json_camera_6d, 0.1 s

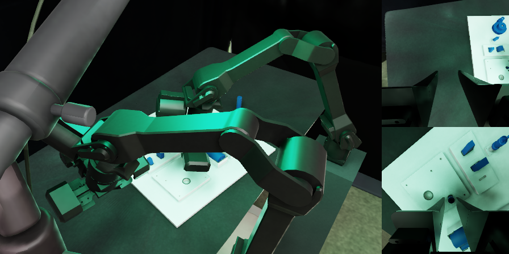R -9 94 860, -19 78 60, -13 -63 77, 22. L -189 133 658, -33 45 83, 74 -42 52, 40. Camera 652, 0 -78 -63
{"right": {"position": [-0.009, 0.094, 0.860], "rotation": [-0.972, -0.066, -0.224, -0.135, -0.627, 0.767], "gripper": 0.022}, "left": {"position": [-0.189, 0.133, 0.658], "rotation": [-0.584, -0.786, 0.201, 0.743, -0.419, 0.521], "gripper": 0.040}}

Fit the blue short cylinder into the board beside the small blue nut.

{"right": {"position": [-0.011, 0.090, 0.857], "rotation": [-0.970, -0.069, -0.232, -0.139, -0.624, 0.769], "gripper": 0.023}, "left": {"position": [-0.189, 0.133, 0.658], "rotation": [-0.585, -0.786, 0.201, 0.743, -0.419, 0.522], "gripper": 0.040}}
